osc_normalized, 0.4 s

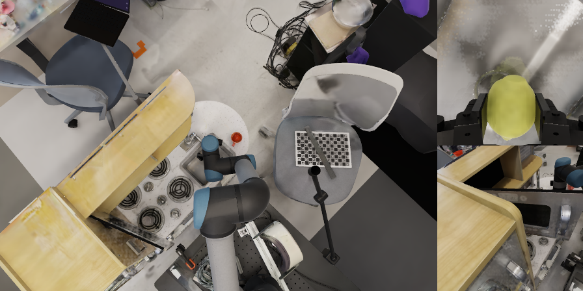R 569 -231 -34, -8 11 -99, -82 -57 0, 35. Camera 363 -111 1483, 16 -14 -98, -69 -73 -1

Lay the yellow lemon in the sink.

[-0.002, 0.000, 0.001, 0.004, 0.006, 0.000, -0.23]
